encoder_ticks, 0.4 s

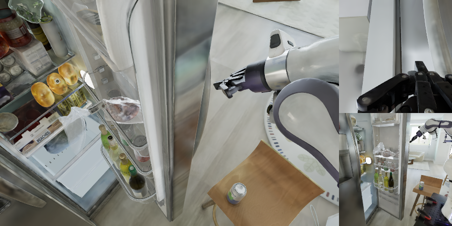R joints 67 -52 -80 -94 -27 126 -36, 580 -402 1269, 70 18 -69, -24 97 1, 0. Camera 299 -35 1710, 50 -35 -79, -58 -82 0
2810,1454,1135,977,1740,3479,1635,0

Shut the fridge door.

2810,1442,1142,973,1738,3493,1629,0
